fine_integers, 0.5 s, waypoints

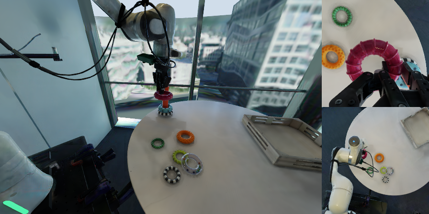R 580 23 207, -6 4 -100, 13 99 3, 28. Camera 212 -430 424, 56 68 -47, 77 -64 -1
58018,2293,20706,-1969,-30692,-523,2826

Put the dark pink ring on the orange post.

65888,9503,23635,-2462,-30955,-55,37
